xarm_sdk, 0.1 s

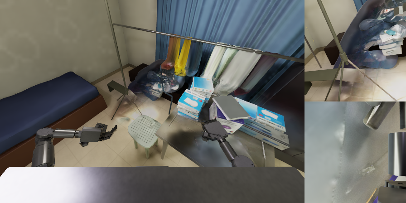R 420 -396 38, 13 -7 -99, -92 37 -15, 3, tips -60 -81 123, -60 -96 121, -32 -95 97, -6 -90 63. L 447 382 59, 82 31 -47, 32 -95 -7, 129, tips -61 47 147, -95 192 126, -74 219 119, -11 105 32. Base. Camera 57 0 746, 69 0 -72, 0 -100 0
right.set_servo_cartesian([420.1, -396.4, 37.6, -171.5, -0.8, -112.1])
right.set_gripper_position(22)
right.move_thumb(-60.1, -80.5, 123.3)
right.move_index(-60.5, -96.1, 120.5)
right.move_middle(-31.7, -94.6, 97.1)
right.move_ring(-5.7, -89.9, 63.3)
left.set_servo_cartesian([447.0, 381.9, 58.9, -171.4, -61.5, 11.0])
left.set_gripper_position(850)
left.move_thumb(-61.5, 47.0, 146.6)
left.move_index(-94.6, 191.7, 126.2)
left.move_middle(-73.6, 218.8, 119.3)
left.move_ring(-11.1, 104.8, 32.3)
base.move(0.0, 0.0, 0.0)

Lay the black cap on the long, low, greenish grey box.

right.set_servo_cartesian([407.1, -407.7, 46.0, -171.2, -0.7, -120.9])
right.set_gripper_position(0)
right.move_thumb(-60.2, -80.2, 123.7)
right.move_index(-60.4, -95.9, 120.3)
right.move_middle(-31.7, -94.8, 97.5)
right.move_ring(-5.8, -89.8, 62.9)
left.set_servo_cartesian([447.1, 381.9, 59.0, -171.4, -61.5, 11.0])
left.move_thumb(-61.6, 47.0, 146.6)
left.move_index(-94.7, 191.9, 126.1)
